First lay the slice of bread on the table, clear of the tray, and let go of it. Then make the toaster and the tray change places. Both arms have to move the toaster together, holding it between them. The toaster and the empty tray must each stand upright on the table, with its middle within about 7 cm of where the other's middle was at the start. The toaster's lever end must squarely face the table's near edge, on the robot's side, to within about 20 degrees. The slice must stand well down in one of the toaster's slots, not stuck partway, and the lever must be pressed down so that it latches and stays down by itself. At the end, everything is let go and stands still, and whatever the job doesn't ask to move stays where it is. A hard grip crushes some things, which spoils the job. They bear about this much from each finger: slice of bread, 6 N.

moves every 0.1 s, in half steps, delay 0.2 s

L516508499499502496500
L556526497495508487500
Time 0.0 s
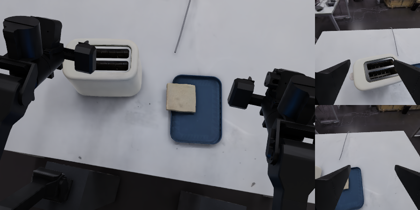C575 R569653306516564575597501478087 L448653334517563575597500478087

L610552489491516473500
L653574468484524462500
L676590439475528458500
L680596410470530459500
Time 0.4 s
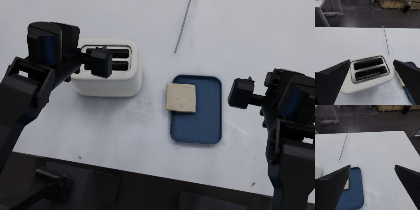C575 R569653306516564575597501478086 L463660332530564571595488471087

L664594389466530462500
L632584383468526470500
L594566396471520477500
L554540430481512487500
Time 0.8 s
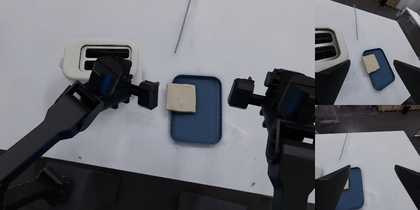C575 R569653306516564575597501478086 L500681310562564545578453459087

L519516472493504495500
L503500495
hold
hold
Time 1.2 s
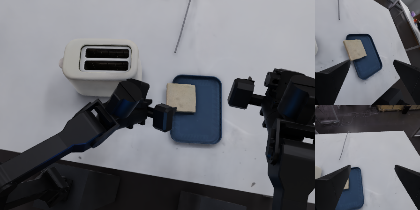C575 R569653306516564575597501478086 L506686301567564537574446460087

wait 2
L509514502493498497500
L526552509474492491500
L539598513454484484500
L540626508442480483500
L531620502444480484500
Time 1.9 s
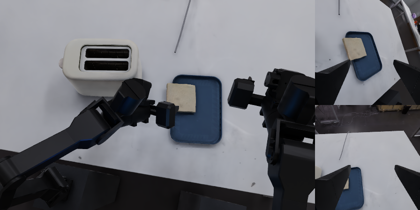C575 R569653306516564575597501478086 L511696303569566531573437473087

L518582499461486489500
L506538497483494495500
L502508500
L500500500
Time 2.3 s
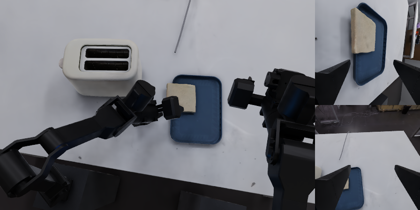C575 R569653306516564575597501478086 L515712303571567520569428499087

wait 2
L503508506
L505518513502502500500
L506524519
L508520521
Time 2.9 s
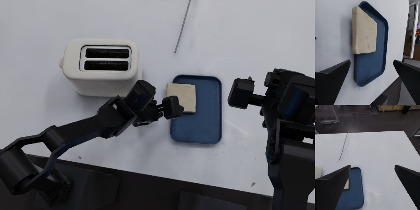C575 R569653306516564575597501478086 L515714304571567520569427500087

L512518520500502500500
L509514517
L513506516
L514502518
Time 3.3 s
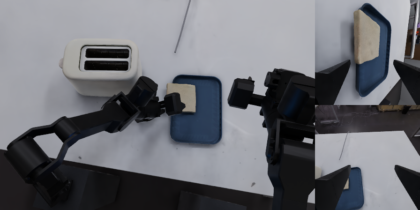C575 R569653306516564575597501478086 L517718308571567519569427499087

L516500517
L516500517
L510500510
L503502504
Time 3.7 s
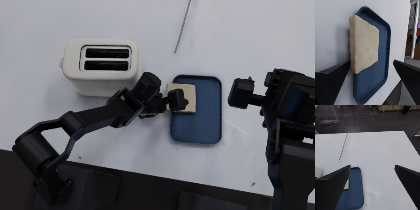C575 R569653306516564575597501478086 L519718311572567519569427499087

L500494500
L500486498
L500480500
L500480500
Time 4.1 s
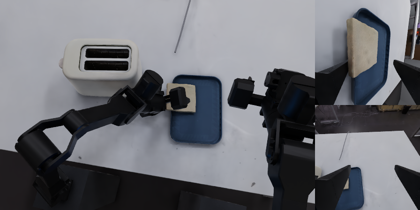C575 R569653306516564575597501478086 L520718312571567519569427499087

L502478500502500498460
L504478499502500498460
L502486502500500500460
L502494500500500500477
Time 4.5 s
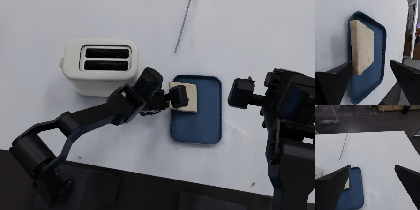C575 R569653306516564575597501478086 L520714312572567520568427498061

hold
hold
hold
L498502500500500500483
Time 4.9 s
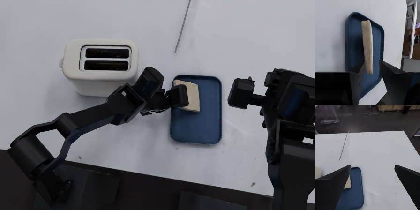C575 R569653306516564575597501478086 L521712312572567519568427498027

L500502500500500500483
L500500500500500500494
hold
hold
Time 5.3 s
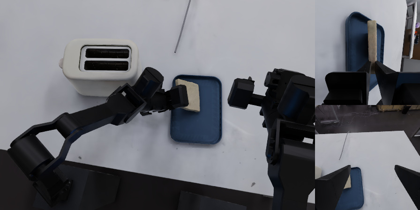C575 R569653306516564575597501478086 L521713312572567519568427498007

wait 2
L500470500
L498440498
L500430467504504501500
L503440434509508502500
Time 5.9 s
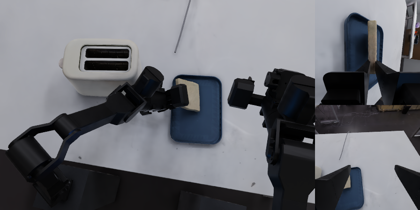C575 R569653306516564575597501478086 L521709312572567519568427498008

L506446415511512502500
L502448418511512502500
L501468453506508501500
L501490485
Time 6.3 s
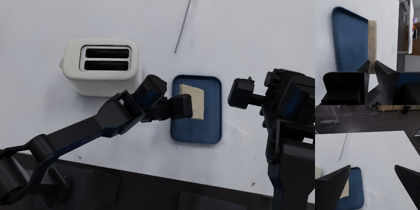C575 R569653306516564575597501478086 L522696299573566519569428489008

hold
hold
hold
hold
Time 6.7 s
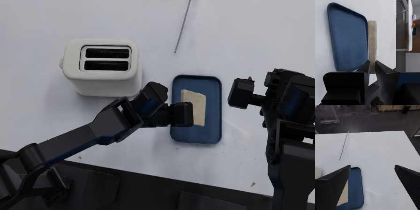C575 R569653306516564575597501478086 L522694296573566519569428487008

L498502490500498500500
L495508464496496503500
L489514431493492503500
L478520407489488506500
L466526390489486506500
L454530389491484506500
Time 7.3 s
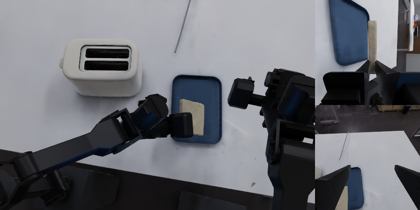C575 R569653306516564575597501478086 L520695286571568519570429491008

L443534395490482502500
L437534408492484500500
L437532427495484497500
L445526446497486496500
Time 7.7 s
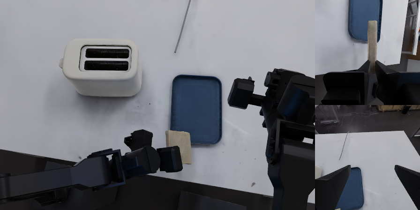C575 R569653306516564575597501478086 L509701263567571523572431504008

L456522462497490496500
L472514481499494496500
L487506494
L498500498
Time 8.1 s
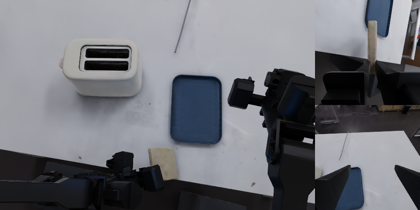C575 R569653306516564575597501478086 L501705255566570527570429510009

hold
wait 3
L499510496
L500522492
L498530492
